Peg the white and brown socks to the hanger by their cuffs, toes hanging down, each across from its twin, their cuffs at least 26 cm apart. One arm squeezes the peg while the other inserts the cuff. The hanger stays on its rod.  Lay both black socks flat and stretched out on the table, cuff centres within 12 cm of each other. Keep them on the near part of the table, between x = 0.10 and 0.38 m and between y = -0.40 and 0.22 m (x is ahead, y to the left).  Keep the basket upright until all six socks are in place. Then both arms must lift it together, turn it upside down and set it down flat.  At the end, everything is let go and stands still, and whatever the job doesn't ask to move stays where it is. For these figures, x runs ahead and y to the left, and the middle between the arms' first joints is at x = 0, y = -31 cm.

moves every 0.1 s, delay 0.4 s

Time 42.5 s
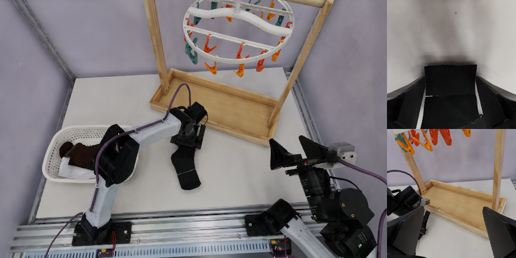C558 R562633333483483597597516520086 L494720371504595530597503477072

hold
L499501499500500501514
L499500500500500500514
L500500500500500500512
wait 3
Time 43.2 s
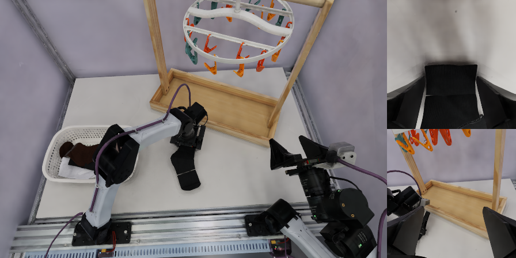C558 R562633333483483597597516520086 L493720371504595530597503477079

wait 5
L500492500
L500485500
L499471497503500499500
L498457493507500498500
L498444485514500495500
L497437477520500493500
L498447468520500493500
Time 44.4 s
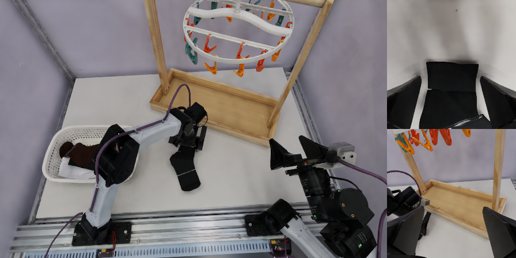C558 R562633333483483597597516520086 L493720370503596529597504477085

L503459467518498493500
L504472473514496494500
L503481472511495496500
L503483470509495496500
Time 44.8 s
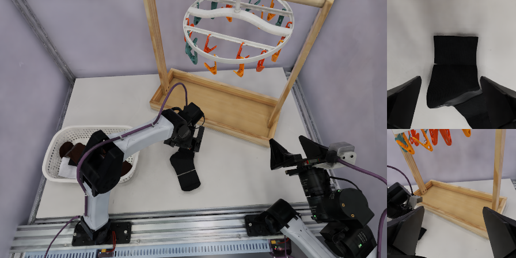C558 R562633333483483597597516520086 L490708363506593536597504475085

L502482468509495496500
L502483477508494496500
L501484481507494496500
L498488485506493498500
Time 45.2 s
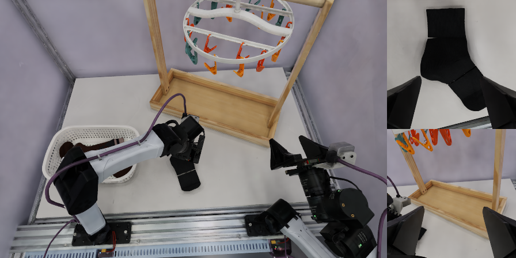C558 R562633333483483597597516520086 L491700351510589545596504472085

L496491484505494499500
L497491484504495499500
L496491488504495498500
L496491491504495499500
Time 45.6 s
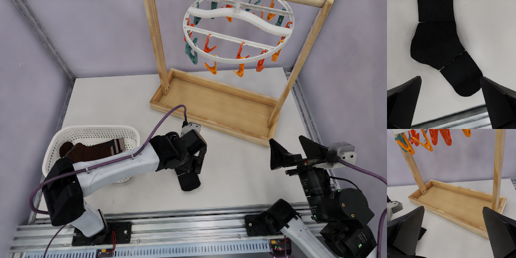C558 R562633333483483597597516520086 L493696343512586549596502472085

L496492493504495499500
L497493493504496499500
L497493493504496499500
L497493493504496499500
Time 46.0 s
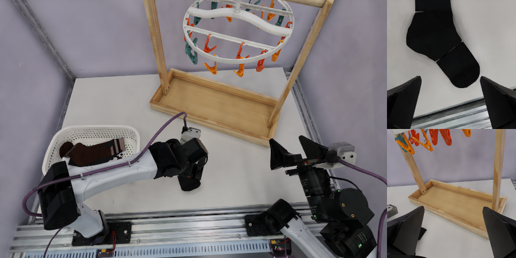C558 R562633333483483597597516520086 L493695337512585551596502474085

L497493496504496499500
L497494499504496499500
L496495502504496499500
L497495503503496499500
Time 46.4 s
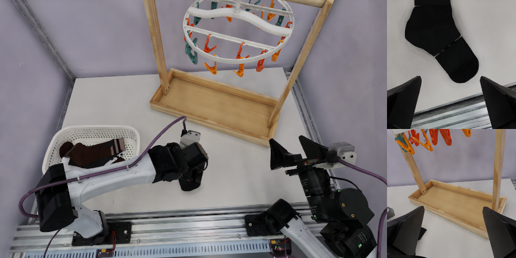C558 R562633333483483597597516520086 L493694334512585552597502474085

L498495502503497499500
L498495502503497499500
L498495502503497499500
L499496502502498499500
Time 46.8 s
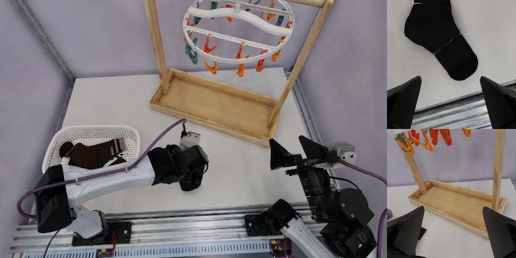C558 R562633333483483597597516520086 L493694332512584552597502475085

L499499501
hold
hold
hold
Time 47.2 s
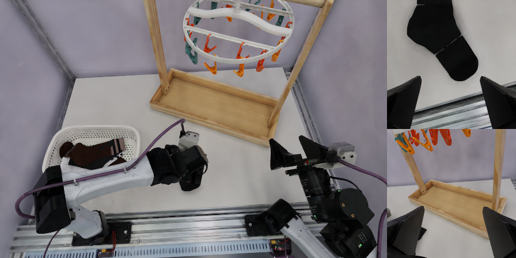C558 R562633333483483597597516520086 L492693333511583554597502476085

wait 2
R493495507501498500478 L493497504500504501500
R485490513502496500478 L485494508500508501500
R476484523503494500483 L475488514500513500500
R471481531504493499500 L471483519500517499500
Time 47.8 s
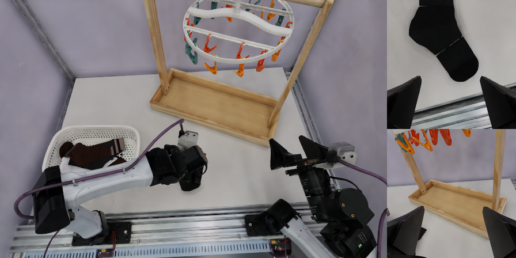C558 R562633333483483597597516520086 L492692333511583555597502478085

R470480534505493499500 L474481520499520498500
R466478534508488500500 L477483518499523498500
R457476532510481500500 L478486517499525499500
R460475531511483500500 L478489515499525499500
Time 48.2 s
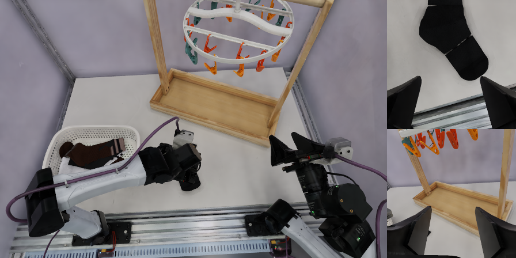C558 R558631336480482596596516523064 L486691335511583555596504474085

R468476534512485500500 L476488516499526498500
R470478536513485499500 L475489517499527498500
R475481532513486499500 L477491515499526498500
R479484532513486498500 L476494514499527498500
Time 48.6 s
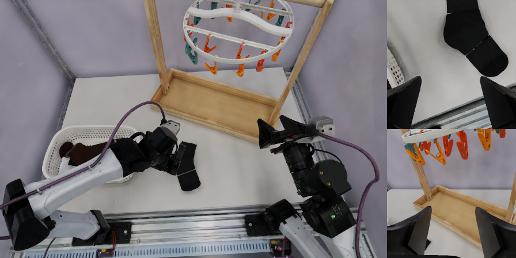C558 R552628346477481595596513526064 L476686340517583553593504464085

R481486529513485497500 L475496513498528498500
R485487526513486496500 L475496512499527498500
R488488515511489497500 L474496513499526497500
R488489503509491499500 L476495514500527496500
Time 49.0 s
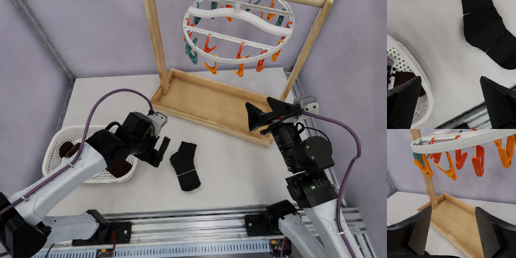C558 R544625358467476591593509536064 L464683347525583550587504451085

R491489494507494500500 L476495517500526495500
R495490493506496501500 L476495519501526495500
R497494494504497501500 L476497519501526494500
R498497496502498501500 L476497519502526494500
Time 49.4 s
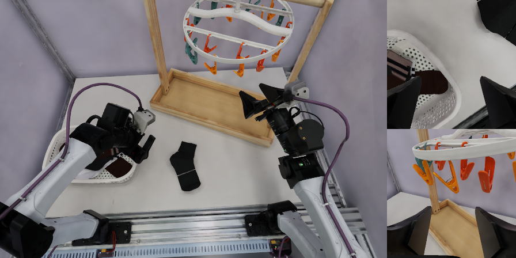C558 R540624369457471586589503546064 L451684351531585542577504437085

R498499497 L474497520502525493500
L474497520502525493500
L477497519503524492500
R500502501 L487496513503520492500
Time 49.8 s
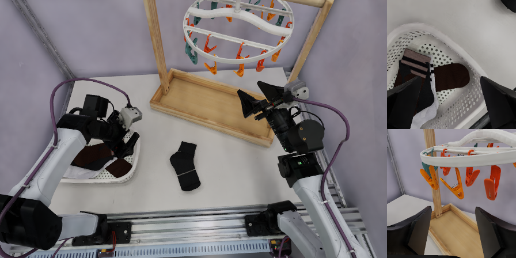C558 R538621368454467583587501549064 L438685356536586535567503426085

R500502501 L492496510503518492500
L495494509503516492500
L494493511503514492500
L494495511502512492500
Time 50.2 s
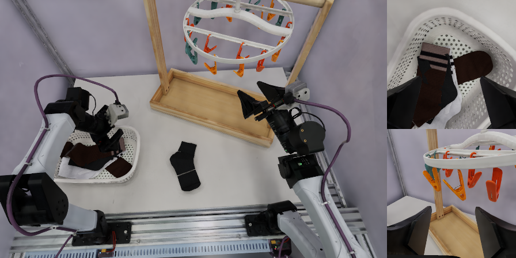C558 R538620367453466582587501550064 L426686361540587528555502417085

L497495508501510492500
L500495507501509491500
L501495507502508491500
L501495507502507491500
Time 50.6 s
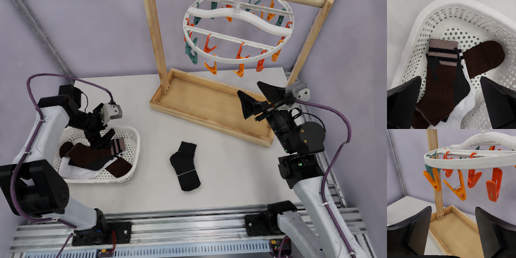C558 R538620367453466582587501550064 L420687363543587525546502411085

L501495507502506491500
L502494507502506491500
L505494506501505491500
L507494505501504491500
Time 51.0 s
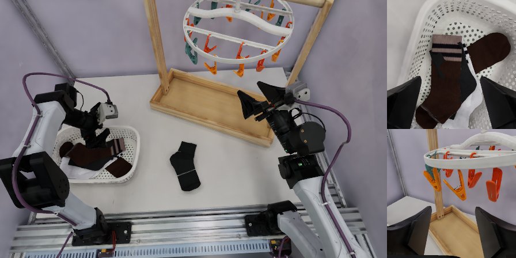C558 R538620367453466582587501550064 L417687364544587521540502409085

L509494505501503491500
L509494504502502491500
L509494505502502491500
L509494505502502491500
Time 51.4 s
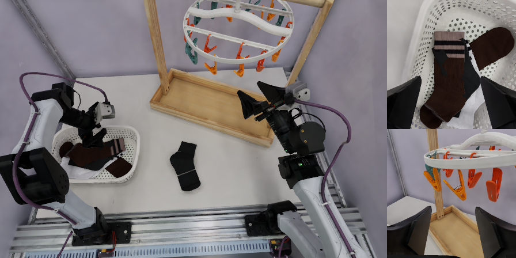C558 R538620367453466582587501550064 L415687365545587520537502407085

L509495504502502492500
L508496503501501494500
L507497501501501495500
L504498501
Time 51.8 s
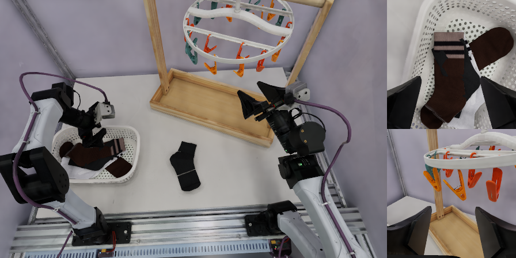C558 R538620367453466582587501550064 L415687365547586519536501407085

L502499500
hold
hold
hold
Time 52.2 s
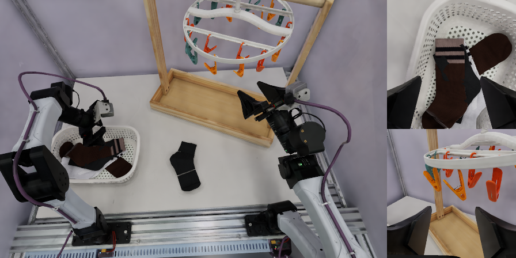C558 R538620367453466582587501550064 L417686366552583520535501406085

hold
L503510502498499505500
L507518504497499509500
L509524505496499511500
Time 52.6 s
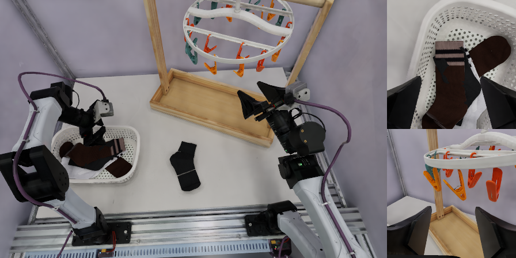C558 R538621367453466582587501550064 L417686366553582520535501406085

L506524503496498511500
L501523504496497511500
L497521504497496511500
L499520503497496511500
L500520502497497510500
L499519502497497510500
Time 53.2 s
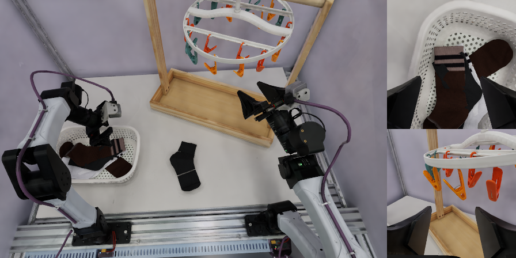C558 R538621367453466582587501550064 L421689367549585518533500406085

L498518503498497509500
L498518502498497509500
L499517501498497508500
L498513501498498507500
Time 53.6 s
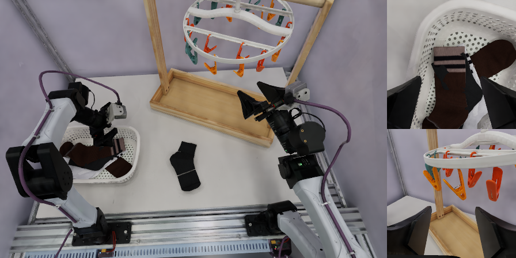C558 R538621367453466582587501550064 L422693368544588516534500406085

L497511500498498506500
L496509500499498506500
L496508500499498505500
L497507500499498505500
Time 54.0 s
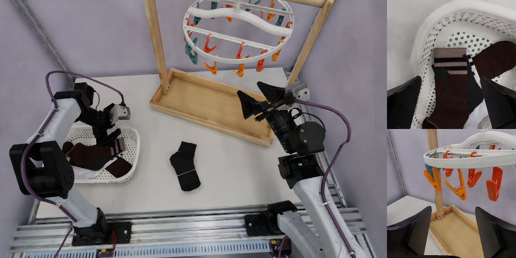C558 R538621367453466582587501550064 L423695369541590515535500406085

L497507499499498505500
L497507499499499504500
L498505499499499503500
L498502500
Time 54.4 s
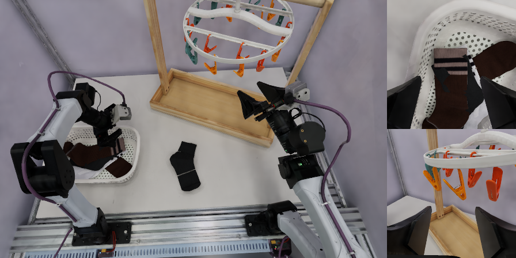C558 R538621367453466582587501550064 L422696369540591515535500406085

hold
hold
hold
hold
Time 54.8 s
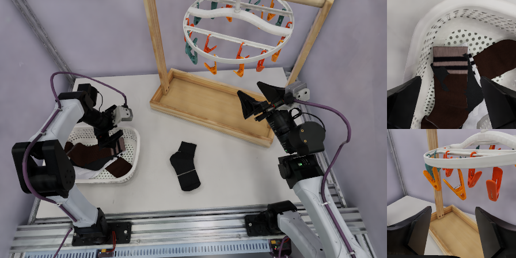C558 R538621367453466582587501550064 L422698369536592515536501407085

L503511500500501500460
L504519500500501501460
L505524501500501501460
L503517504501500501477
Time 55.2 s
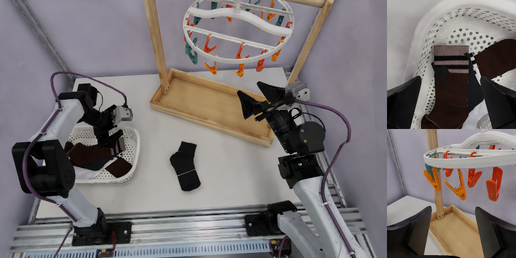C558 R538621367453466582587501550064 L421698369535592515537501407085

L501512507502500501482
L501509507502500501492
L501510505
L501511503
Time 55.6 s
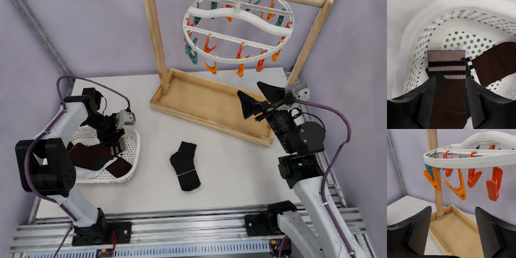C558 R538621367453466582587501550064 L423704368535593512535499406039

L501510502
L501509503
L501509503501500501500
L501507503
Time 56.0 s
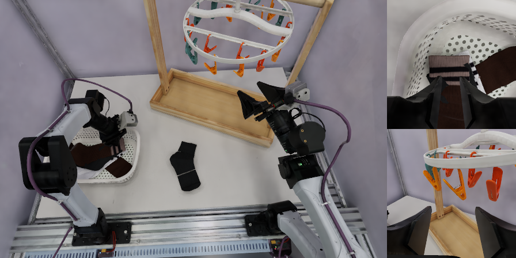C558 R538621367453466582587501550064 L423707369534593513535500406026

L501505502
L500501502
L500500502
hold
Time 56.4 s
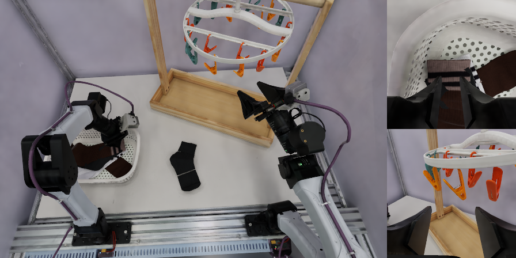C558 R538621367453466582587501550064 L424710369534593513535500406026

hold
L499501501
L500503501
L500506500
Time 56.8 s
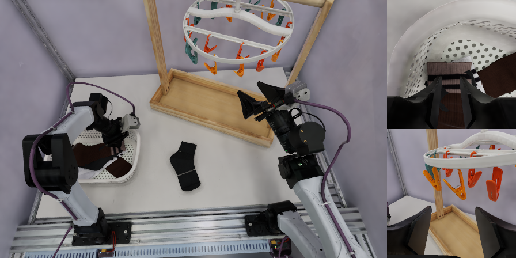C558 R538621367453466582587501550064 L424711369534593513535500406026

L500509500
L499508500
L499508501
L500508501
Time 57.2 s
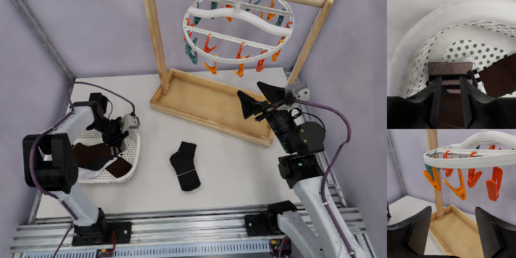C558 R538621367453466582587501550064 L424711370533593513535501406026

L500508501
L500500500
hold
hold
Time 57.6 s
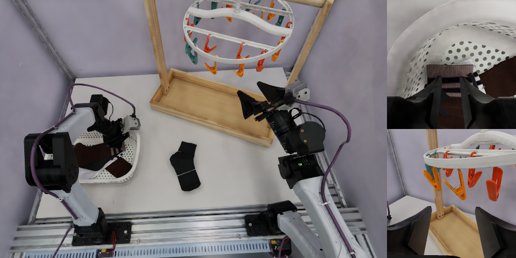C558 R538621367453466582587501550064 L424713369533593513535500406026

L500498500
L500497500
L500496499
L500495499
L500494499
L500493499
L500493500
L500492500
L500493498
L500493497
L501493494
L502493491
L501494491
L501494490
L501494491
L501494492
L501494494
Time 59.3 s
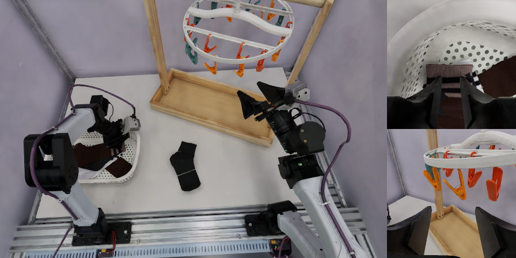C558 R538621367453466582587501550064 L424714369533593513535500406026

L501494497
L500494498
L500494498
L500494498
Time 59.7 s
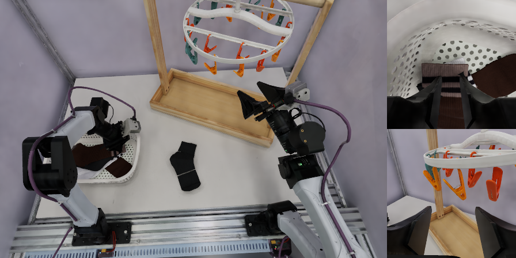C558 R538621367453466582587501550064 L425714366533593513535500406026

L500494499
L500496499
hold
hold
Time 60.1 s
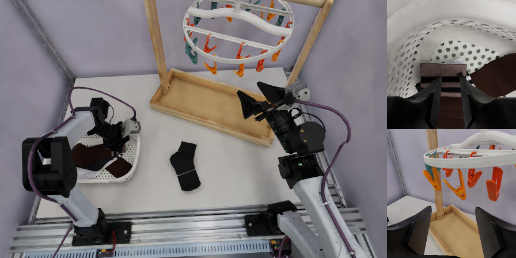C558 R538621367453466582587501550064 L425713366533593513535500406026

hold
hold
L500493501
L500486501
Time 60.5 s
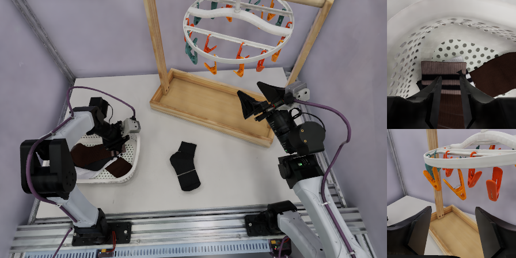C558 R538621367453466582587501550064 L425712365533593514535502406026

L500486502
L500487505
L500490506503500500500
L500493505
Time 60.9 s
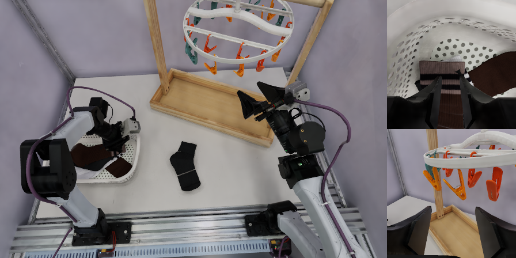C558 R538621367453466582587501550064 L425712364533593513535500406026

L500494506503500500500
L500494506
L500495506
L500496505
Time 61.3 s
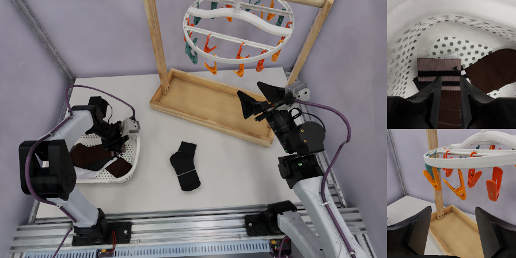C558 R538621367453466582587501550064 L425710364533594512535499406026

L500497504
L500498502
hold
hold
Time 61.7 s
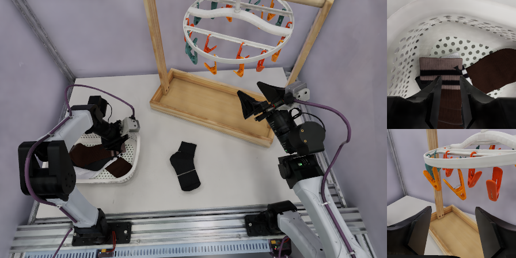C558 R538621367453466582587501550064 L425709364533593513535500406026

L500487501500500500540
L500474501500500500540
L500476501500500500540
L500485497499500500523
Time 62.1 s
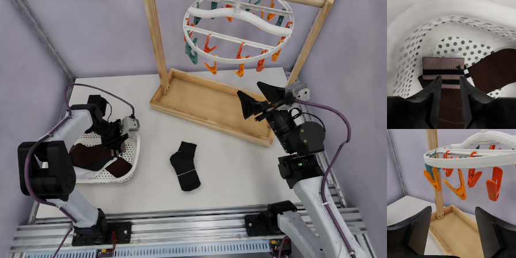C558 R538621367453466582587501550064 L425708365533593514535501406026

L500498492497500500518
L500504491496500500508
L500505494497500500500
L500504495
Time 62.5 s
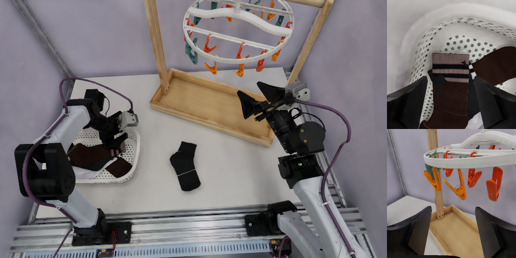C558 R538621367453466582587501550064 L425702368533593517535505407073

L500504497
L500504497
L500504498
L500504498
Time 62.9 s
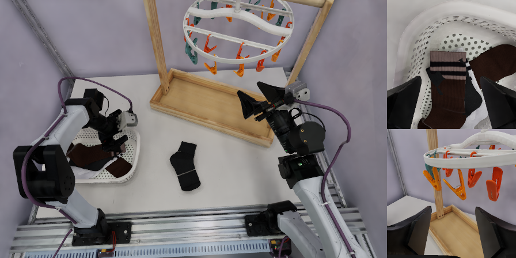C558 R538621367453466582587501550064 L425701366533593516535503406085

L500504498
L500503498
L500502499
hold
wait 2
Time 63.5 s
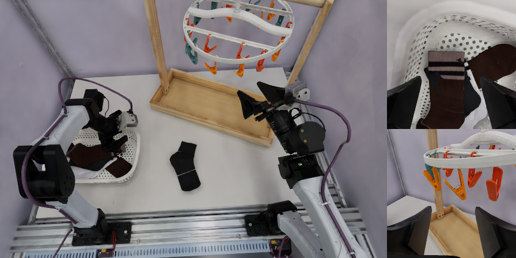C558 R538621367453466582587501550064 L425701366533593515535502406085

L497506502501499498500
L495510502502498497500
L493513503503497496500
L495508506504498496500
L496504509506498495500
L498502510506499494500
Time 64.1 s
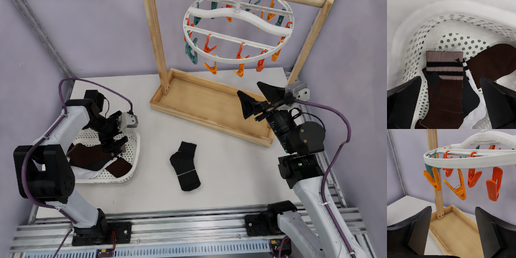C558 R538621367453466582587501550064 L425703365533593514535501406085

L498504509506498494500
L498503509506498494500
L498503509507499494500
L500500509506499494500
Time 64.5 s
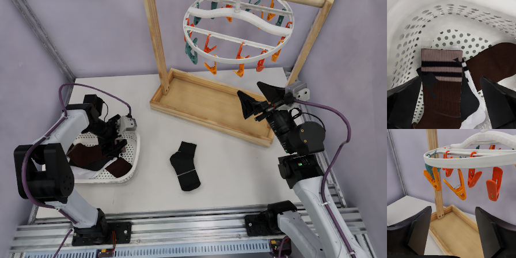C558 R538621367453466582587501550064 L423707364533593514538501407085

L501498509506500495500
L502495509506501495500
L503494507505501496500
L502494506504501496500
